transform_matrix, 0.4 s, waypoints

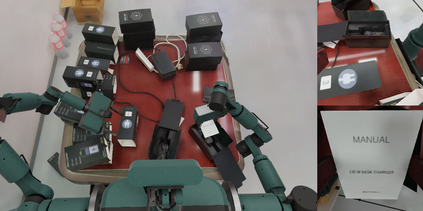R 388 -213 166, -8 2 -100, 31 -95 -4, 70. L 359 186 247, -20 -74 -64, -96 27 0, 86. Camera -38 11 1183, 46 0 -89, -2 -100 -1
right matrix: 0.947 0.311 -0.077 0.388 0.313 -0.950 0.016 -0.213 -0.068 -0.039 -0.997 0.166; gripper: 0.070
left matrix: -0.172 -0.964 -0.203 0.359 -0.617 0.266 -0.740 0.186 0.768 -0.003 -0.641 0.247; gripper: 0.086

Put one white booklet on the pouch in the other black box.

right matrix: 0.852 0.519 -0.071 0.365 0.518 -0.855 -0.033 -0.228 -0.078 -0.009 -0.997 0.171; gripper: 0.067
left matrix: -0.172 -0.964 -0.202 0.360 -0.617 0.266 -0.740 0.186 0.768 -0.003 -0.641 0.247
